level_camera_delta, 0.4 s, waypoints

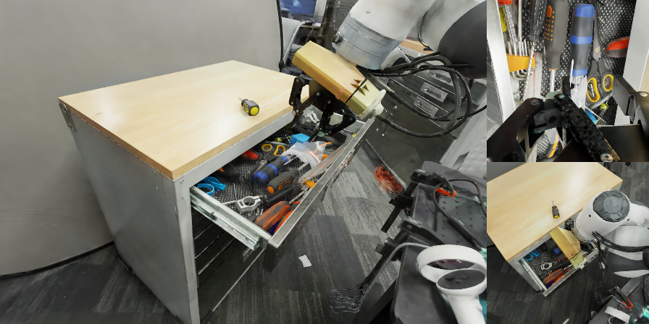R 145 228 451, -24 94 24, -75 -34 57, 43. Camera 253, 4 58 81, 100 -7 0

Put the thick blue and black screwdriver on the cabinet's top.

R466575517496505503500
